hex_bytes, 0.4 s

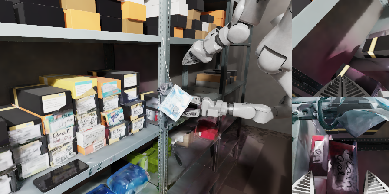R 196 314 1070, -94 2 34, -2 -100 0, 89. L 194 68 1009, -42 41 81, 79 61 10, 0. Camera 397, 0 24 97, 100 0 0

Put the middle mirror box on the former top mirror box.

7AD8099F08008008003FE800800800800800800FF1
